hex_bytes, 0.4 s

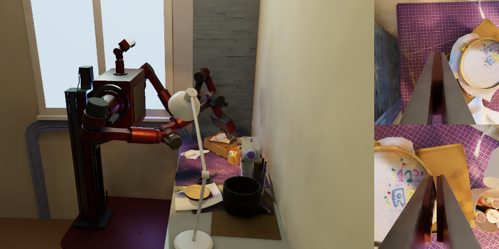R 238 740 1826, 40 89 23, 48 1 -87, 3. L 218 672 1966, 41 91 -11, -11 -7 -99, 0. Camera 852, 0 34 94, 100 0 0

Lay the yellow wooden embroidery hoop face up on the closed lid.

80A7F380E800800800FFF800800800800800800FED
